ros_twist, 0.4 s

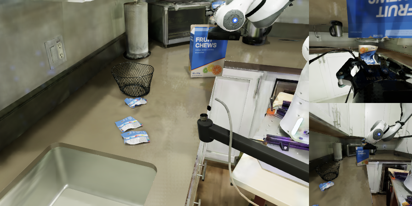R 467 -215 318, 51 -85 -11, 86 52 0, 56. Camera 5 924 540, 50 -69 -52, -81 -59 0

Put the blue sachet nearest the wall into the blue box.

twist: {linear: {x: 0.005, y: 0.002, z: -0.080}, angular: {x: 0.01, y: -0.01, z: 0.02}}
gripper: {position: 0.016}
